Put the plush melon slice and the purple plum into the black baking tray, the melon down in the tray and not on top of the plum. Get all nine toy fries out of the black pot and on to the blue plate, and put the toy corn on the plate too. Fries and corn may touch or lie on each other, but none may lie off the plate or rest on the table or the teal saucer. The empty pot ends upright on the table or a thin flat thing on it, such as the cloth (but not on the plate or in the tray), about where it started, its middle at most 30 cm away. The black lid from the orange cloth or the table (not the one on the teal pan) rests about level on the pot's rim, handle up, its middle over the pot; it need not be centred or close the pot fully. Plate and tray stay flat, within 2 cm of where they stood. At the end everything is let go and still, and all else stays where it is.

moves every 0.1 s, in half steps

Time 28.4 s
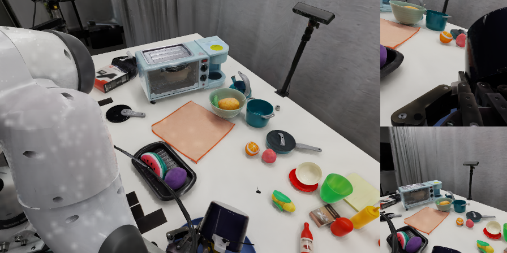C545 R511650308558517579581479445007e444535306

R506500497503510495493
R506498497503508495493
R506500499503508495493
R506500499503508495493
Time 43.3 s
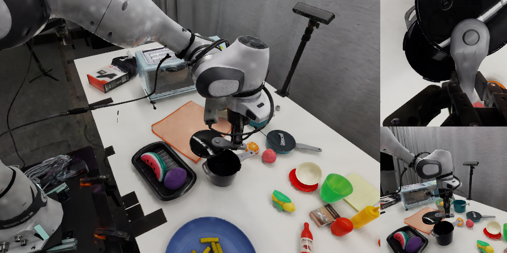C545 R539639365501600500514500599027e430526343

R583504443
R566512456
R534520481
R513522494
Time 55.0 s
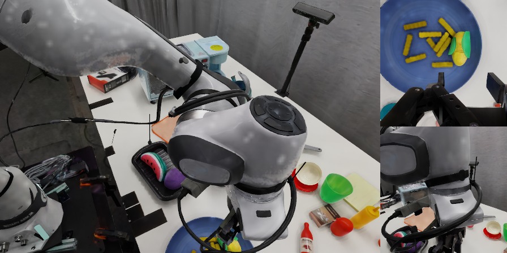C545 R527631297500600500569500572058e421515322

hold
hold
hold
hold
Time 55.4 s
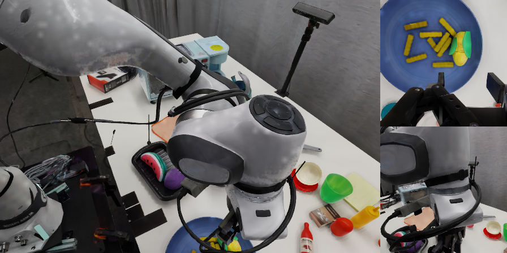C545 R527631297500600499569501572058e421515322

hold
hold
hold
hold
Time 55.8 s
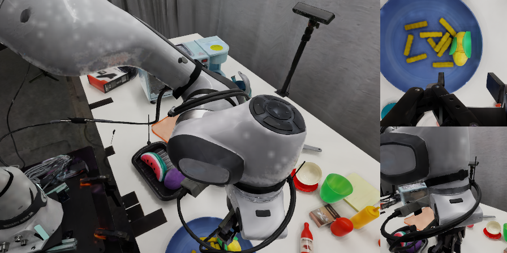C545 R526631297500600499569501572058e421515322

hold
hold
hold
hold
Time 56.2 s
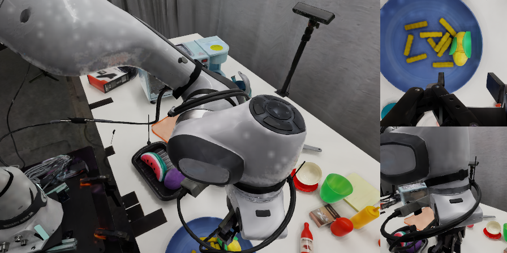C545 R526631297500600499569501572058e420515322

hold
hold
hold
hold
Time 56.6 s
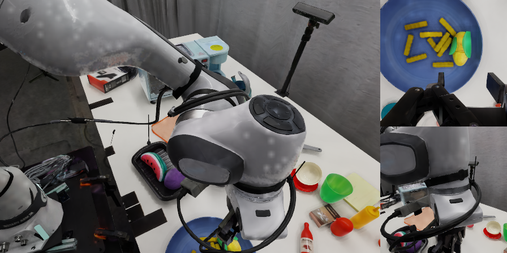C545 R527631297500600499569501572058e420515322

done
